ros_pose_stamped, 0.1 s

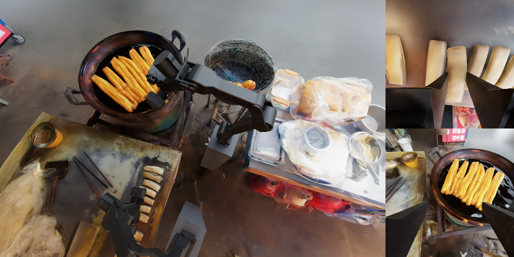R 353 -249 334, 77 -1 -63, -1 -100 0, 86. L 255 223 41, -2 0 -100, 23 -97 0, 27. Camera 63 31 875, 14 -31 -94, -92 -40 0
right_pose: {position: {x: 0.3530, y: -0.2486, z: 0.3338}, orientation: {x: 0.904, y: -0.004, z: 0.428, w: 0.002}}
right_gripper: {position: 0.0860}
left_pose: {position: {x: 0.2555, y: 0.2233, z: 0.0413}, orientation: {x: -0.993, y: -0.116, z: 0.011, w: 0.001}}
left_gripper: {position: 0.0270}

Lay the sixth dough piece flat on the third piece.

right_pose: {position: {x: 0.3531, y: -0.2487, z: 0.3338}, orientation: {x: 0.904, y: -0.004, z: 0.428, w: 0.002}}
left_pose: {position: {x: 0.2579, y: 0.2123, z: 0.0413}, orientation: {x: -0.995, y: -0.096, z: 0.011, w: 0.001}}
left_gripper: {position: 0.0267}
